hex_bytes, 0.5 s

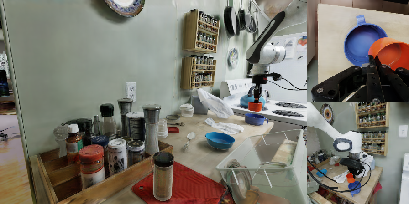R 645 171 907, -7 99 -10, -69 -12 -71, 3. Camera 307, 0 19 98, 100 -1 0

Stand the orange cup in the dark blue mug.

83B79B865811801809FF4
